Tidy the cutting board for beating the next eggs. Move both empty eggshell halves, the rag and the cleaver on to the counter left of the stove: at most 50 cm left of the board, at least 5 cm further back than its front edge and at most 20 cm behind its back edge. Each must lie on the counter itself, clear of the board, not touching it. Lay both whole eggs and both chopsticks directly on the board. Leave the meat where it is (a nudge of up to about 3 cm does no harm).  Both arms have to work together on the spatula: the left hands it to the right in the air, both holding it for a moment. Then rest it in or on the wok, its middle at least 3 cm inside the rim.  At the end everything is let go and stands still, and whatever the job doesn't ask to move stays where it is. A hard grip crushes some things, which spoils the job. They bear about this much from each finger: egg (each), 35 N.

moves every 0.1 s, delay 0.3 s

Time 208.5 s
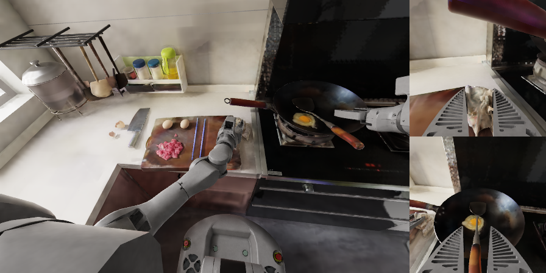C550 R608604354497562579600500503054e618574213 L526652400530532590595500468055e434601273 E509551

L497507498499500501490
L498508497498500501490
L498508497498500501490
L498508497498500501495
L498508497498500501495
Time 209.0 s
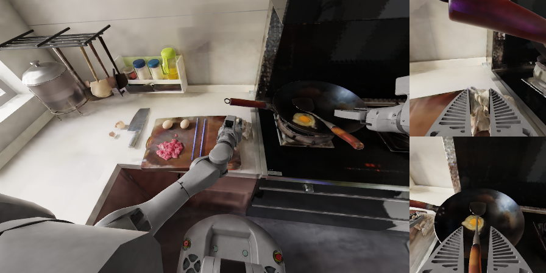C550 R608604355497562579600500503054e618574213 L526651401530531590595501469041e434601273 E509551

L495498490498500501495
L493488482498500501505
L491477474
L490469471
L493481481e490502480
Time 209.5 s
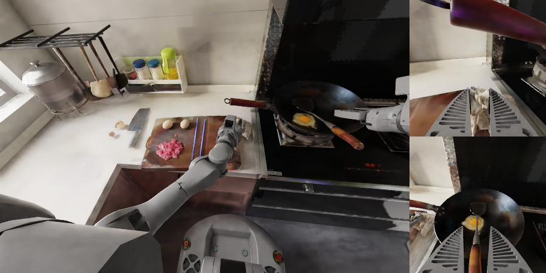C550 R608604355497562579600500503054e618574213 L525649399529533590595501468040e433601272 E509551

L497496492e498502488
L500502497
hold
hold
hold
